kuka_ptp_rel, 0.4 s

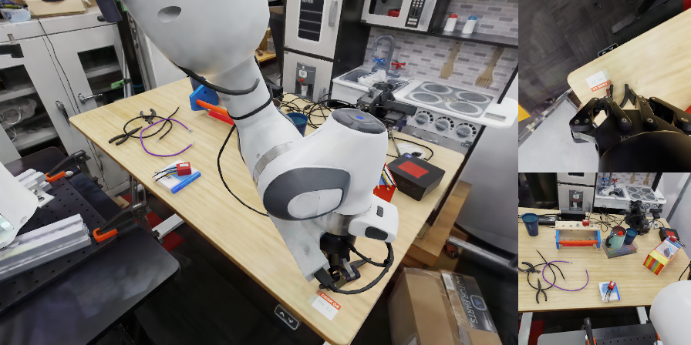R joints -66 54 13 -106 -28 157 -7, 376 -469 15, -1 0 -100, 45 89 -1, 46. Camera 55 -589 533, 58 52 -63, 66 -75 -1

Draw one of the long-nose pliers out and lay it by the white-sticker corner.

PTP_REL {A1 0.47, A2 -0.14, A3 -0.43, A4 -0.04, A5 0.87, A6 0.12, A7 -0.57}
GRIP(5.3)
